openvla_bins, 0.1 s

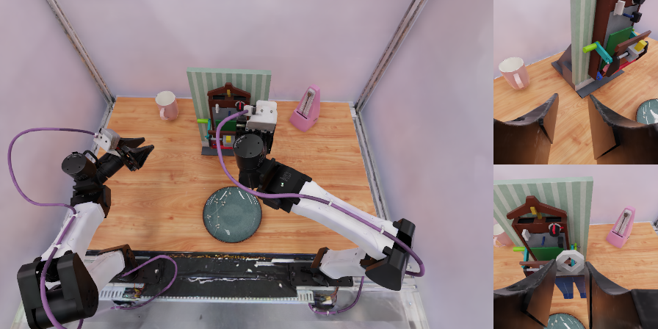R 20 -103 682, 6 -82 57, 100 9 2, 34. L -310 -64 796, 62 -69 37, 79 54 -29, 38. Camera 917, 2 -50 -86

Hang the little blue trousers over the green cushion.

119 124 127 137 129 126 0 128 128 128 128 128 128 112
